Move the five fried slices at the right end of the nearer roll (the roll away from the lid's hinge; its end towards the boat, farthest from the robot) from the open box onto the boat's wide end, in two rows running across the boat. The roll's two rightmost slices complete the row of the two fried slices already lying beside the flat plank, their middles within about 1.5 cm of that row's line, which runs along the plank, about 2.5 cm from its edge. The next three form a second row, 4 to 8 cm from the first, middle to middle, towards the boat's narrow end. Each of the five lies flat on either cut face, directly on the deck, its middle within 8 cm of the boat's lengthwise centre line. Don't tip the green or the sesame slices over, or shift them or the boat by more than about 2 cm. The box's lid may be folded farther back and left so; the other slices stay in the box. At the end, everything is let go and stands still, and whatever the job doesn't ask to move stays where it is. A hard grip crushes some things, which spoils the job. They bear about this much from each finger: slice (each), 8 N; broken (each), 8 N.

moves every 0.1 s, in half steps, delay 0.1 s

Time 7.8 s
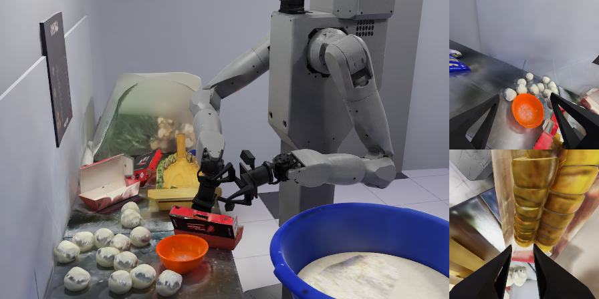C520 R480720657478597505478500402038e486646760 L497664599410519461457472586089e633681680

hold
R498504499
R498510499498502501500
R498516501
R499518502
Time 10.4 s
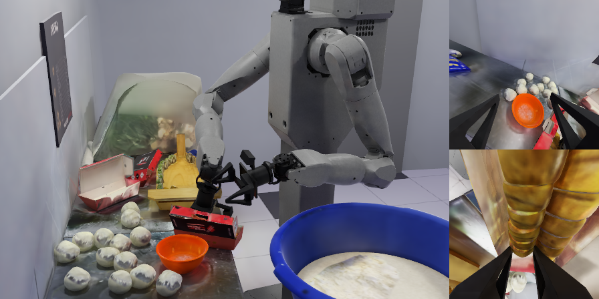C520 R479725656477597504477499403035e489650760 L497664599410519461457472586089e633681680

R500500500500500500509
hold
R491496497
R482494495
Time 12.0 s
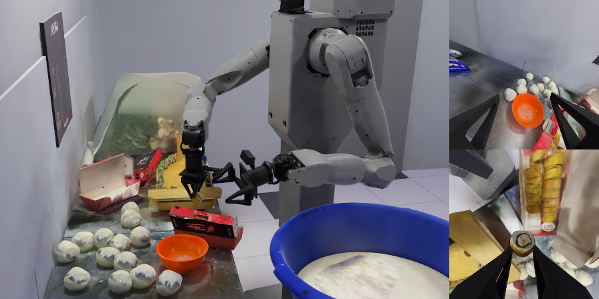C520 R476698668503600499463500407035e482643777 L497664599410519461457472586089e633681680

R502486606484536453500
R493484602478538454500e536516642
R489492603474540456500e549518644
R492500607474538454500e563518642
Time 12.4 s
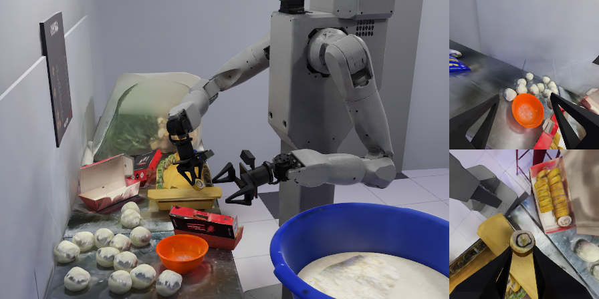C520 R476694685531593482444503418035e485645800 L497664599410519461457472586089e633681680

R499510602473536458500e572520631
R501512575483524472500e554514590
R502510568482522474500e556510581
R504504543484516482500
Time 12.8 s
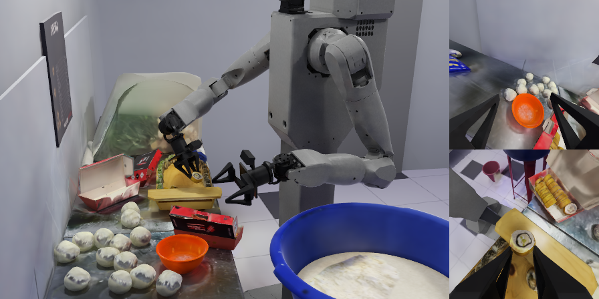C520 R476696701547579460429507430035e495647821 L497664599410519461457472586089e633681680

R497504547482520482500
R495502539485516486500
R493502548482520482500
R498508542485516486500
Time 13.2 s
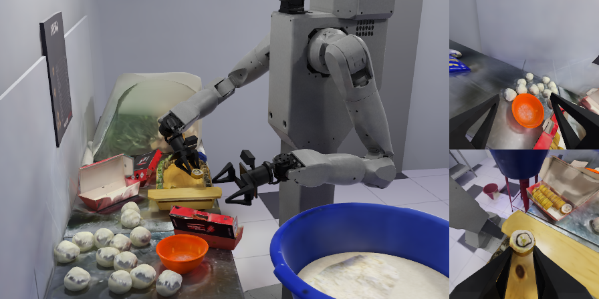C520 R475695708550566444422507438035e503649831 L497664599410519461457472586089e633681680

R507526546482518482500
R503522537486516488500
R499526544482520482500
R498520536486516488500
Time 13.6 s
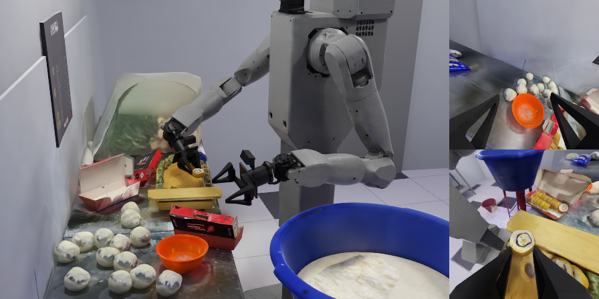C520 R477698715550552431416509446035e511649839 L497664599410519461457472586089e633681680

R495538525491512492500
R500554515494506495500
R498540501495504497500
R500522494
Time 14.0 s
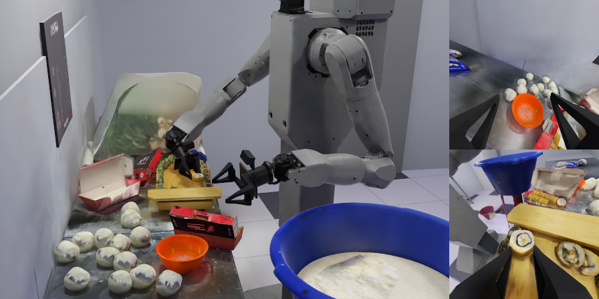C520 R476707720547545424413510452035e517651841 L497664599410519461457472586089e633681680

R497506497
R497498497
R496494499
R496496499
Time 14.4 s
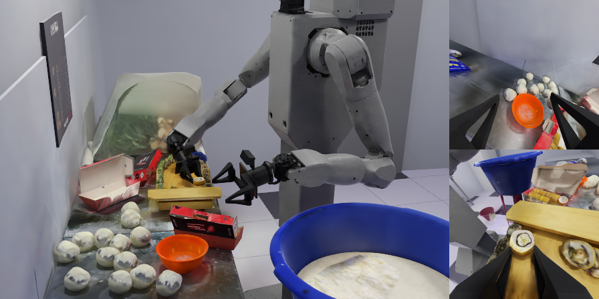C520 R477709720548544424413511452035e517652840 L497664599410519461457472586089e633681680

R496496499
R498498499
hold
R498506494
R497512490
R499512484498502501500
R500512485
R505512488
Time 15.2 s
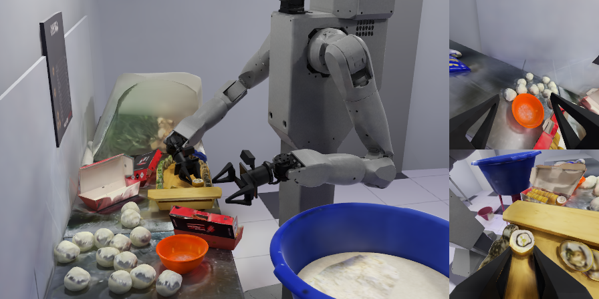C520 R476710718547544423413510452036e517653839 L497664599410519461457472586089e633681680

R505514488
R503508491
R503506491
R504508493
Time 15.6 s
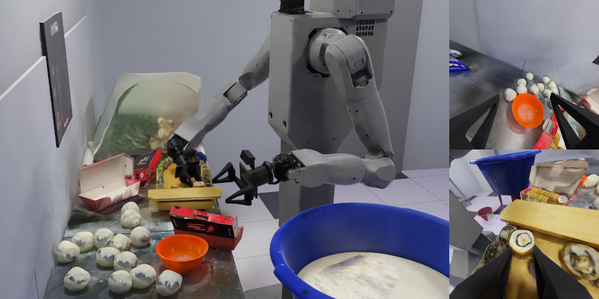C520 R477712716547544423413510453036e518655837 L497664599410519461457472586089e633681680

R502506493500500500514
R503504495500500500509
R499502498
hold
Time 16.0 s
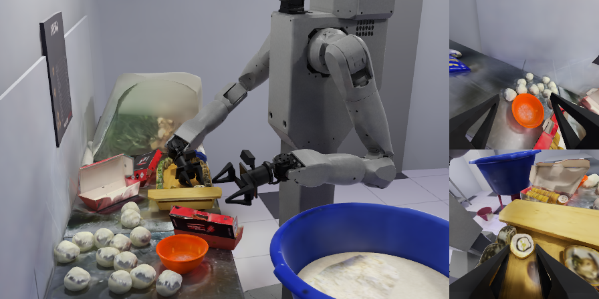C520 R477713715547544423413510453046e518655836 L497664599410519461457472586089e633681680

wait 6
R496494507
R494486514
R491472519
R489464526
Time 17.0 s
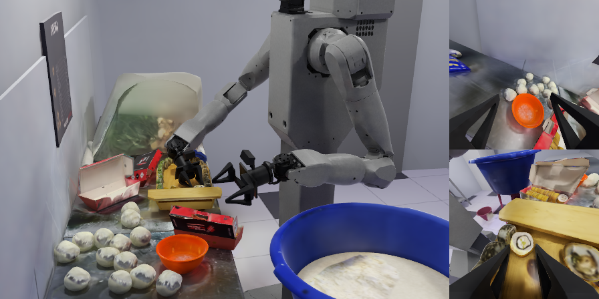C520 R477713716547544423412510453045e517655837 L497664599410519461457472586089e633681680

R491446513516488510500
R498440501531474520500
R494432475532468530500
R493436456531468533500
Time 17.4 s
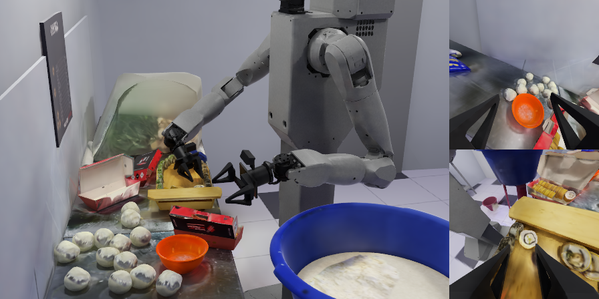C520 R476705719550559437418511444045e512649839 L497664599410519461457472586089e633681680

R501454448531466535500
R509466439529464535500
R511472426528464539500
R513474419527464540500
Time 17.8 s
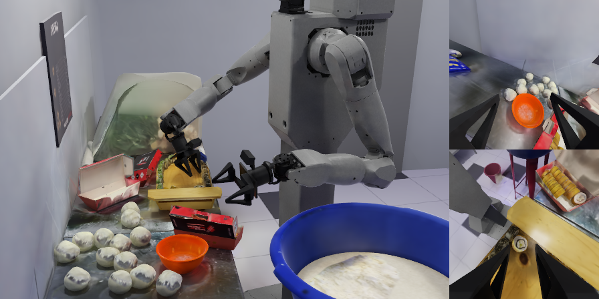C520 R476698711545581463430507429045e498646828 L497664599410519461457472586089e633681680

R512474409525464543500
R513476402523466543500
R510478393518466547500
R513482390516466545500
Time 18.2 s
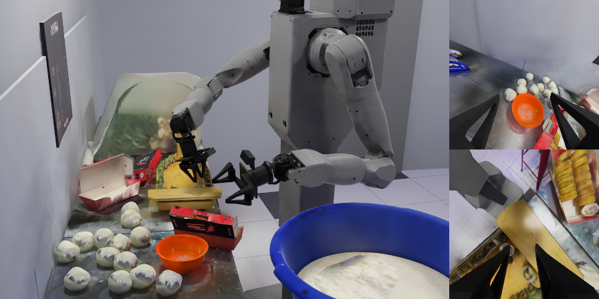C520 R479698697525596490447505415045e487644809 L497664599410519461457472586089e633681680

R510492386515468544492e442458363
R503500384513468544492e448448355
R485516379512470547500e462452351
R473524366510470547500e482464341
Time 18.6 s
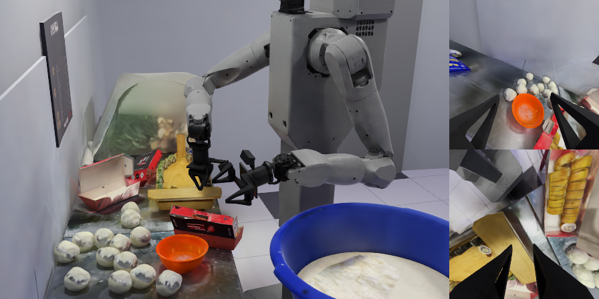C520 R482699679500600503465503406037e478639785 L497664599410519461457472586089e633681680

R486544375505478536500e504490361
R498564390504482526500e525514380
R518570426502490514500e534530419
R534568461
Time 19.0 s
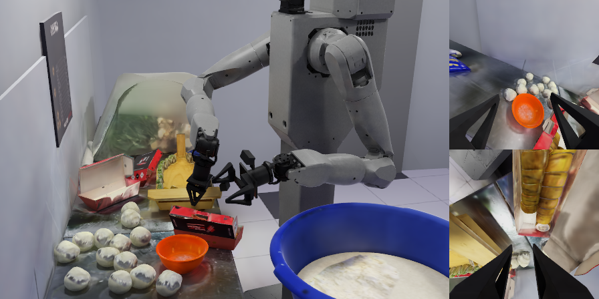C520 R476705659477597504476498403037e478636765 L497664599410519461457472586089e633681680

R539558490
R528546496
R517534493
R517528493e525530494
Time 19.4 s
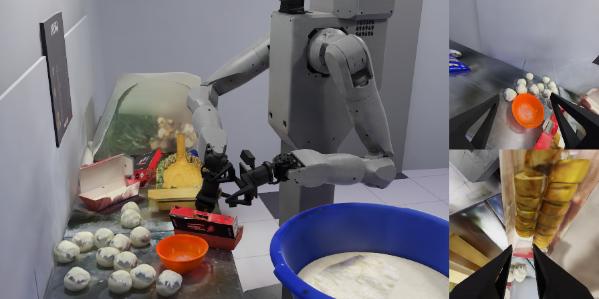C520 R484717656478597505478500402037e483642759 L497664599410519461457472586089e633681680

R513514494e520524498
R506506498
R507506504
R503504503
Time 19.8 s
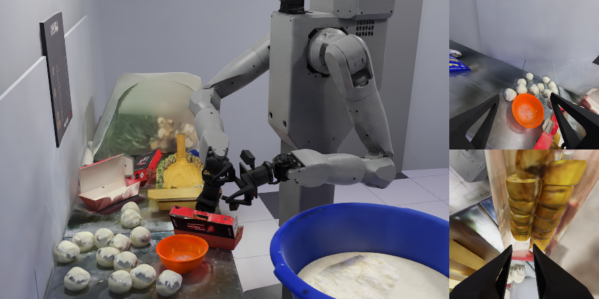C520 R484718654476597504477498403037e486645758 L497664599410519461457472586089e633681680

R503502503
R503502503
R502502501
hold
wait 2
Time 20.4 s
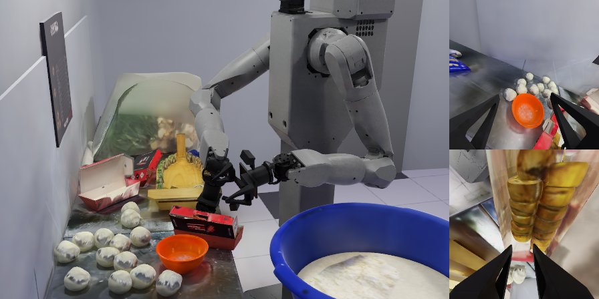C520 R484718654477597504477498403037e486645758 L497664599410519461457472586089e633681680

hold
R501506502
R499512504
R497518505
R497522505
R497520505e516520506
R499518504e518522505
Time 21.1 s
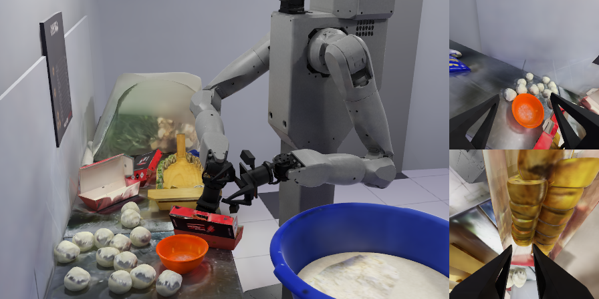C520 R484721655477597504477499403037e487646758 L497664599410519461457472586089e633681680

R503520503
R501518502
R498510501
R498508501
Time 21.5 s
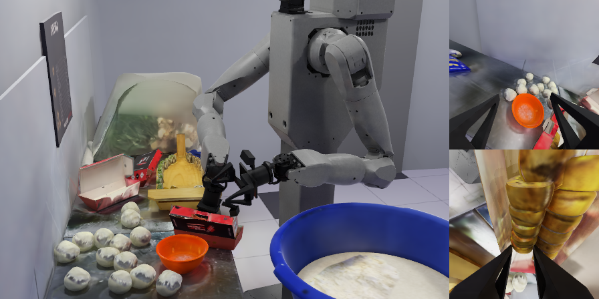C520 R484724655478597504477498403037e489649759 L497664599410519461457472586089e633681680

R498510501
R498508501
R499506502e509510502
R501504502e509510502
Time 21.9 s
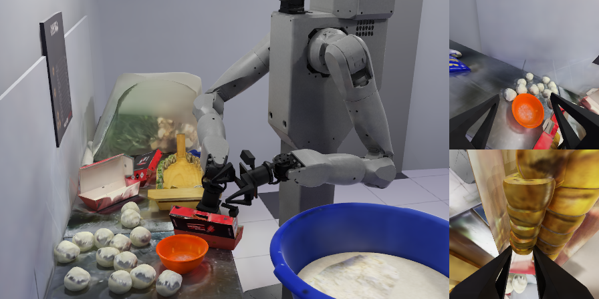C520 R483725655477597504477498403037e490650759 L497664599410519461457472586089e633681680

R503506503
hold
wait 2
R501502502502500499495
R501502502500500500495
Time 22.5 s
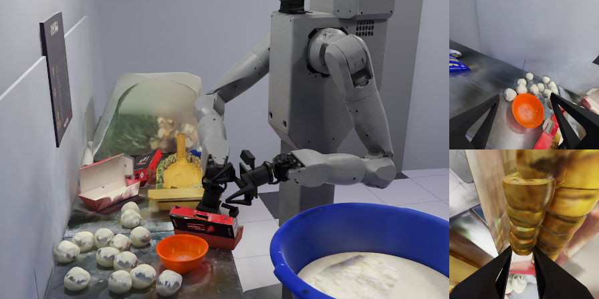C520 R483725655477597504477498403036e490651759 L497664599410519461457472586089e633681680

R500502500500500500495
R500500500
hold
hold
